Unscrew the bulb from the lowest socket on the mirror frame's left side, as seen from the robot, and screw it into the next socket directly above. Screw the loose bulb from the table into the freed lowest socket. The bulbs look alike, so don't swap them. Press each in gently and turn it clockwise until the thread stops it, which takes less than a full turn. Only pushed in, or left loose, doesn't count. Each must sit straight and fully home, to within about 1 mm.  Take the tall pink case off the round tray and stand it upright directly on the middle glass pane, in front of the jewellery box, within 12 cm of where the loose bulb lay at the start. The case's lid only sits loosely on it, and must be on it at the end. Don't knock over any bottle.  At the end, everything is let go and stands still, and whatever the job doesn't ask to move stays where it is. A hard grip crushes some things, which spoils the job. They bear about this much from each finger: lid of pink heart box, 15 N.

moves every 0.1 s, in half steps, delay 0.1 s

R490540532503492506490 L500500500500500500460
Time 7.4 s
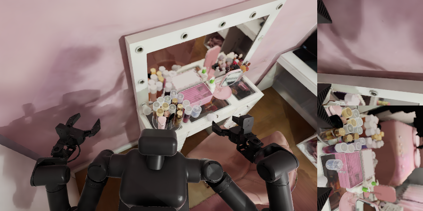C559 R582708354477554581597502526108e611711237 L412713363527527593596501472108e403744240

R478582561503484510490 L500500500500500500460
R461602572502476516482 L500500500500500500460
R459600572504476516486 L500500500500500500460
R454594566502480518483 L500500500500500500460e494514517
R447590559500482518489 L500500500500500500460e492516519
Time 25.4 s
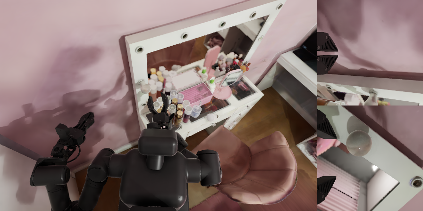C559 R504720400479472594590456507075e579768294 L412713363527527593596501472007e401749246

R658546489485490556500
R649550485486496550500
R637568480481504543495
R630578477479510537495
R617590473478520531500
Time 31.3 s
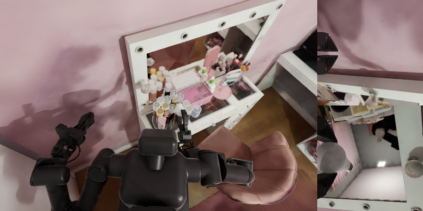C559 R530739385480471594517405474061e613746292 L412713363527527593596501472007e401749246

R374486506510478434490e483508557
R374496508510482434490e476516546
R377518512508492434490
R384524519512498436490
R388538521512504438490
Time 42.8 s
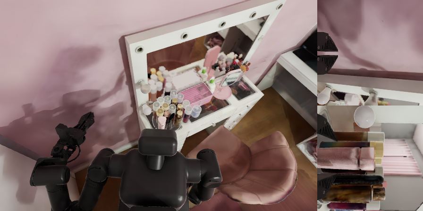C559 R507790377529496596596500471064e555773272 L412713363527527593596501472007e401749246

R513494535502506500500
R508496531e503506536
R508496529502504500500e503504538
R502494518502502500494
R499498506500502500494
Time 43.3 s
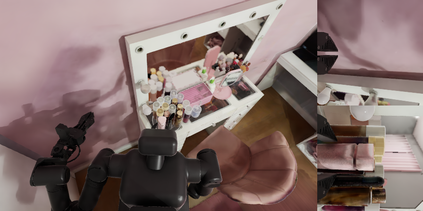C559 R510790385533495594595500467063e555773278 L412713363527527593596501472007e401749246

R498498500500500500488
R498498500502500500488
R498498500502500500488
R498498500500500500488
R498498500500500500494
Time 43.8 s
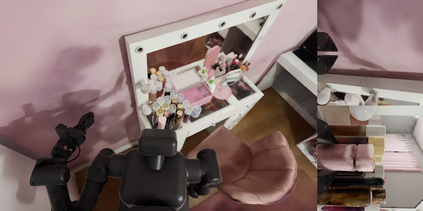C559 R509790385533495594594499467052e554773278 L412713363527527593596501472007e401749246

R498498500500500502494
R498498500500500502494
R500498500500500500504
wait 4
R500478498
R499454496
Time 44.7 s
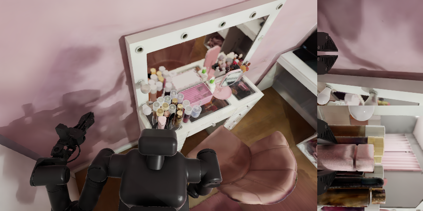C559 R509788385533495594594499467052e556773277 L412713363527527593596501472007e401749246

R492458471502492502500
R489474447502484502500
R516494425498470500500
R546498417498462500500
R578504433500466498500
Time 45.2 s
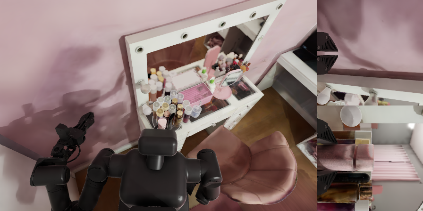C559 R512781372515494599599501485052e572769270 L412713363527527593596501472007e401749246

R589502458500470498500
R609500498500482498500
R620500527500492498500
R623496545
R623498548502498498500e566446512
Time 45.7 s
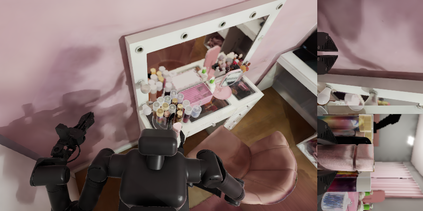C559 R539782371500496600600501500052e602754269 L412713363527527593596501472007e401749246

R620498553e554450509
R624502552502500498500
R620500557
R619500563
R616496568e522476515
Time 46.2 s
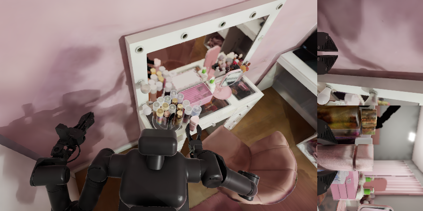C559 R568783385498496600600502502052e614744274 L412713363527527593596501472007e401749246

R614496568e513484510
R608498567
R596502570
R579500578
R567502582
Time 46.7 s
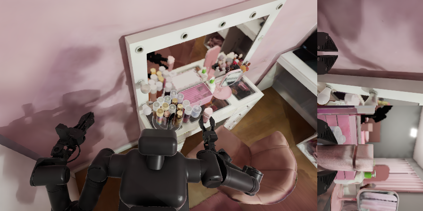C559 R592785402498496600600501502052e615743280 L412713363527527593596501472007e401749246

R549504584e471540528
R540506588e464546533
R538506588
R536506588
R524508561
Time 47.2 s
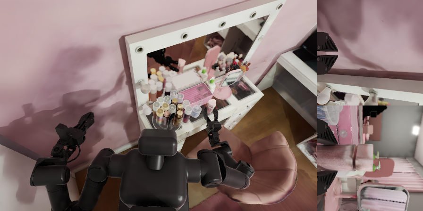C559 R601790423497496600600500503052e609751288 L412713363527527593596501472007e401749246

R514510532
R506512511
R503508506
R502502502
hold
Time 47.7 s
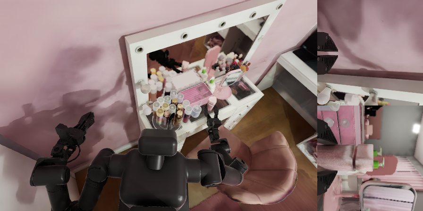C559 R603792427499495600600500502052e604755293 L412713363527527593596501472007e401749246

hold
hold
R502498502500500500516
R500498502500500500516
R500500502500500500513
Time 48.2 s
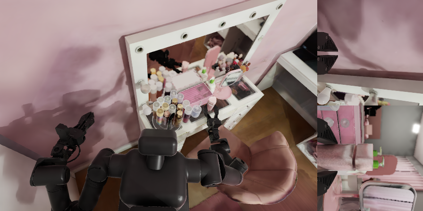C559 R603792427498495600600500502063e604755293 L412713363527527593596501472007e401749246

R502500500500500500505
hold
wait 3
R499502480
R501502462
R502502453
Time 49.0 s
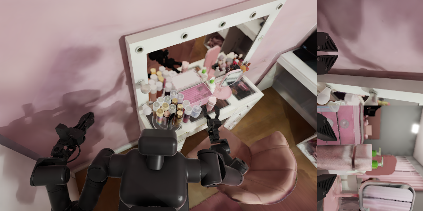C559 R603792424498495600600501502067e606754291 L412713363527527593596501472007e401749246

R502498451
R501488449
R501480449
R499468448
R499460446
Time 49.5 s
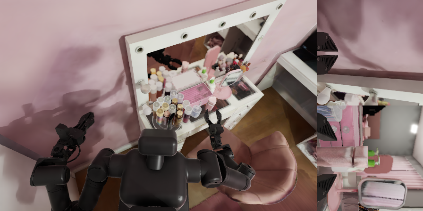C559 R604788411499495600600501501067e611748283 L412713363527527593596501472007e401749246

R500476466e520472471
R498494488e502496484
hold
hold
hold
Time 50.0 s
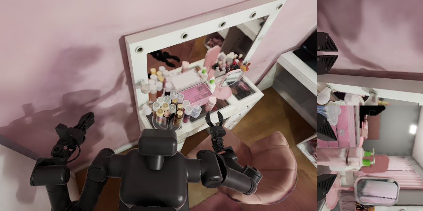C559 R604784407499495600600500501067e615744279 L412713363527527593596501472007e401749246

hold
hold
hold
hold
hold
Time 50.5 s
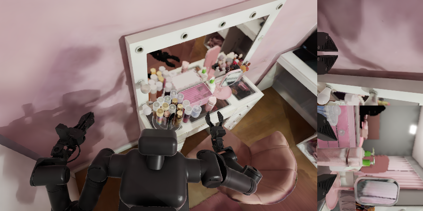C559 R604784407498495600600500502067e615744279 L412713363527527593596501472007e401749246

hold
hold
hold
hold
hold
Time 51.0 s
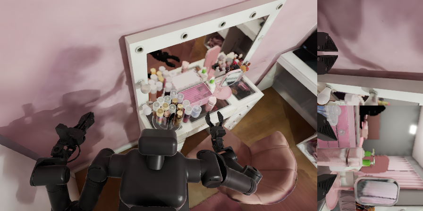C559 R604784407498495600600500502067e615744279 L412713363527527593596501472007e401749246

hold
hold
hold
hold
hold
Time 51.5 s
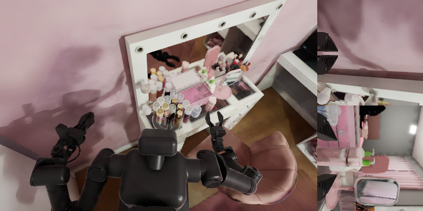C559 R604784407498495600600500502067e615744279 L412713363527527593596501472007e401749246

done
